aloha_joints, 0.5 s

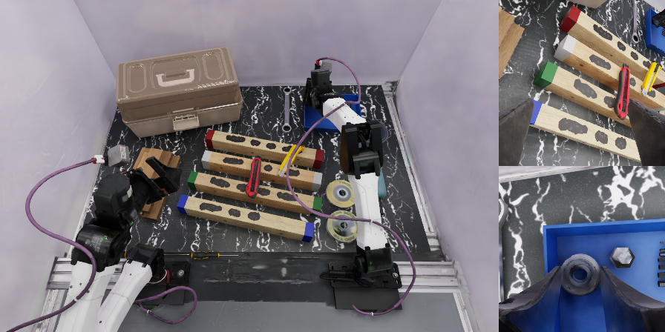R joints 10 147 121 -12 12 13, 656 -214 42, 80 -6 -60, -12 -99 -6, 38. L joints -14 23 43 -41 -5 -36, 198 250 253, 92 -14 -36, 7 -85 52, 91. Camera -179 11 947, 51 2 -86, 1 -100 -2
[-0.244, 0.399, 0.749, -0.722, -0.081, -0.622, 1.00, 0.180, 2.573, 2.117, -0.204, 0.205, 0.234, 0.41]

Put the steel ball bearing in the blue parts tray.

[-0.244, 0.399, 0.749, -0.722, -0.081, -0.622, 1.00, 0.179, 2.577, 2.092, -0.190, 0.207, 0.229, 0.53]
